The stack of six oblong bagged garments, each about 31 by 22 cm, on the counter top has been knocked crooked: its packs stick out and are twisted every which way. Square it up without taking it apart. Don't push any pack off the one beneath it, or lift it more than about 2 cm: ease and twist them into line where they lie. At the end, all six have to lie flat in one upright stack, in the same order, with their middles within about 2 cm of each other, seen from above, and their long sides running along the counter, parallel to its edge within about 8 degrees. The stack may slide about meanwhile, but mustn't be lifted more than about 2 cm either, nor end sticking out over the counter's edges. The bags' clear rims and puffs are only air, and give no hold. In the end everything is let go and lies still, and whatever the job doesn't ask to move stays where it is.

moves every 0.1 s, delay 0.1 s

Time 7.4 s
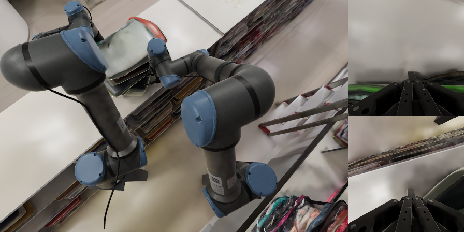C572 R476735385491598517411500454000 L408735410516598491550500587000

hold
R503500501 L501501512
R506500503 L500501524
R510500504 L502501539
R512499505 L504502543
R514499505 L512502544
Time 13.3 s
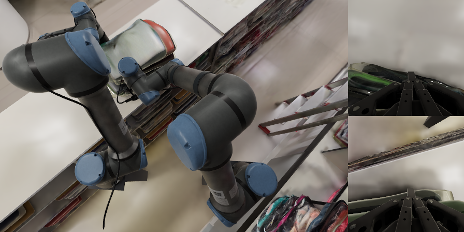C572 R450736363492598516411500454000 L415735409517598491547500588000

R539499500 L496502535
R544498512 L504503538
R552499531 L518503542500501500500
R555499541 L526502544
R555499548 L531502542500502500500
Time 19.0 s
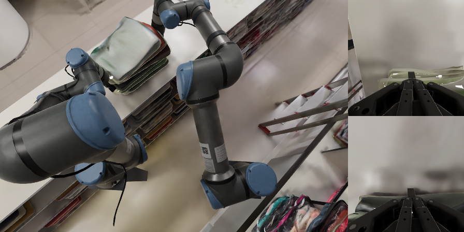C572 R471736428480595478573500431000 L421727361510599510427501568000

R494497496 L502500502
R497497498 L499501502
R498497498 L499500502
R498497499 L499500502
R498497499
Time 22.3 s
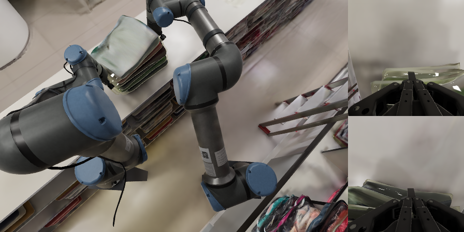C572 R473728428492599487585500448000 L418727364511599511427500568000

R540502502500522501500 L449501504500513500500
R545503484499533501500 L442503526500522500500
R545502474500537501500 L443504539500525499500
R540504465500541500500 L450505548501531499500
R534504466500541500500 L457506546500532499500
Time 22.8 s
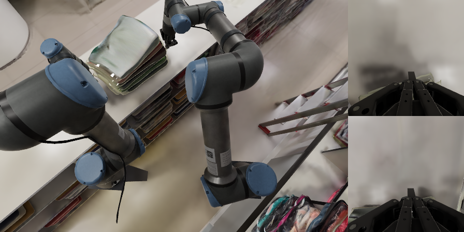C572 R491729423487599491556500417000 L395728373514599508449500586000

R523506467500541501500 L472507541500536500500
R517506467500541501500 L480508538500539500500
R510506468500541501500 L490508536500541499500
R507506468500541501500 L492508537500541499500
R500506469500541501500 L505508540499539499500
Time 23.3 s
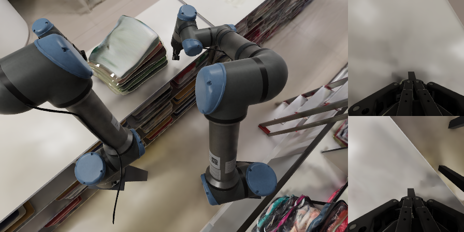C572 R499731407483598501494500400000 L385731391517598499506500600000

R494507469500541500500 L515508542500539499500
R489506474500538500500 L528508545499533499500
R489506476501535500500 L532507547500528499500
R489504483501527501500 L541506551499515500500
R490503487500521500500 L546505554500506500500
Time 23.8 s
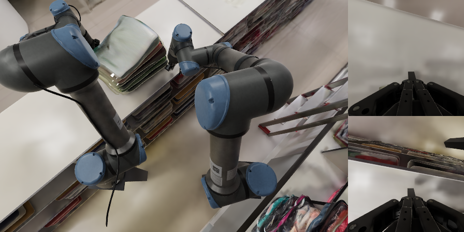C572 R495734394485598511439500421000 L396733411516598490555500583000

R491502492500516500500 L550504555
R491502492500515500500 L551504556500498500500
R492502493501514500500 L548503552
R491502494501513500500 L545504548499497500500
R491502496501512500500 L539503534500496499500
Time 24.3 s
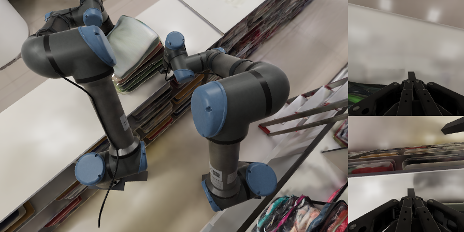C572 R490735390488598515421500439000 L419734435516598490556500583000

R491501497500512500500 L536503524500495500500
R491502501500510500500 L530502510500496500500
R490501504500508500500 L527502505500496500500
R489502508500504500500 L520503495
R488501511 L516502491
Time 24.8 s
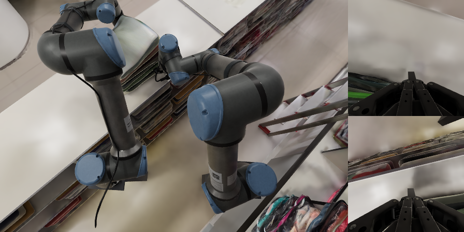C572 R486735389491598517412500452000 L434735442517598490551500586000

R490502511 L510499491
R492502510 L508499492
R494502508 L507500494
R494502508 L507500494
R497501505 L504499497
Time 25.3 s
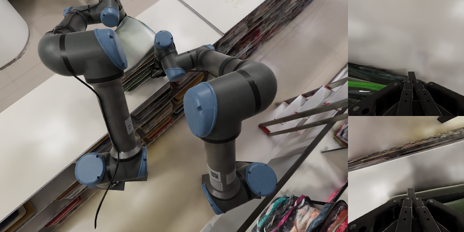C572 R481735394491598517412500453000 L439735438517598491550500587000

R499502502 L501499498
hold
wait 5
R509500493 L491499508
R518500485 L482498517
R528492480 L472485521500499501500
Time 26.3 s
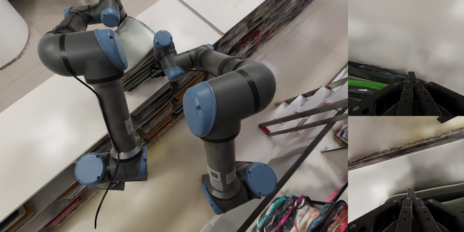C572 R481735394491598517412500453000 L439735438517598491550500587000

R530485482499499499500 L469474517500499502500
R534474484499498499540 L466454511501498504540
R536470484499497499540 L463441509502498505540
R537463487499498499540 L461431499503496505540
R535461489499498499540 L460431491503495505540
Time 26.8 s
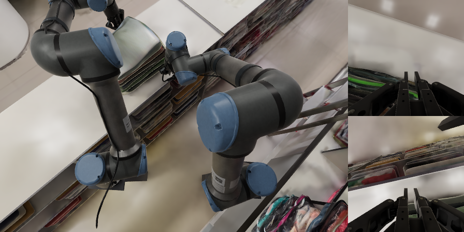C572 R496726383491598515413500451019 L424717445513599492548501588021

R534459492498499499540 L461431481503495505540
R534459492499498499540 L461432479502495505540
R533461493499499499537 L463435479502495504537
R531462494499498499524 L465439481502495504525
R525471495499499499512 L472452484502496504513
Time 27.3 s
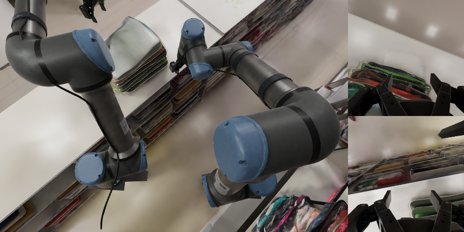C572 R511707379492599513414500448082 L407687438507600497541500591081

R519476497 L477462488501497503500
R510488499 L488481494
R505495500 L494491498
hold
hold
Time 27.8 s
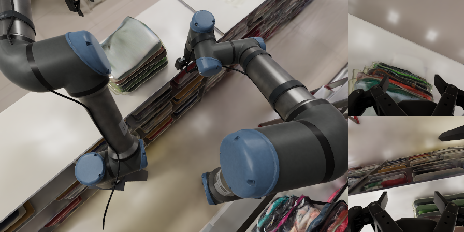C572 R516700377493599512415500448087 L400675434504600498538500593087

R501501501
hold
hold
hold
hold
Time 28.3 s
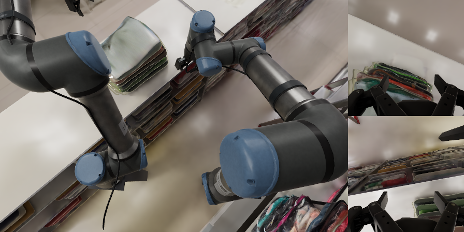C572 R517700377493599512415501448087 L400675434504600498538500593087

hold
hold
hold
hold
hold
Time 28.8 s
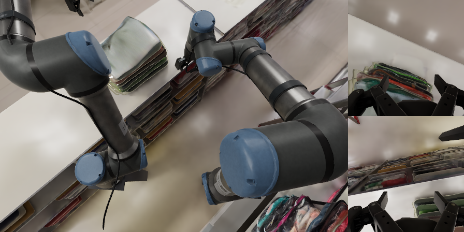C572 R517700377493599512415501448087 L400675434504600498538500593087

done
